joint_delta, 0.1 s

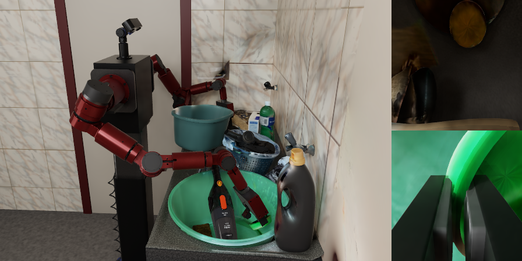R joints 149 -84 53 37 27 -59 -6, 633 -444 55, 50 3 -87, -35 92 -16, 5. L joints -117 -66 108 -90 -29 99 132, 485 538 102, 16 -1 -99, -51 85 -9, 65. Camera 490 -1494 791, -10 93 -34, 99 10 0

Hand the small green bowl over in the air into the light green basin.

R472493492481477548519495 L524483512590520411524501
